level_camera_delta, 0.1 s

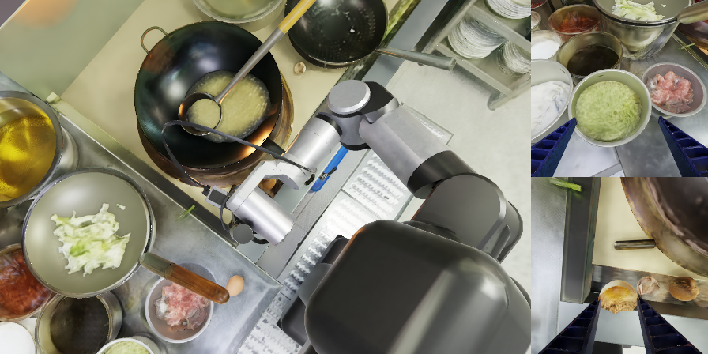R -52 934 100, -21 97 11, 45 0 89, 46. L -273 807 -314, -42 59 69, 85 0 52, 103. Camera 981, 0 98 21, 100 0 0

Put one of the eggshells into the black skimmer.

R507466524498503503497
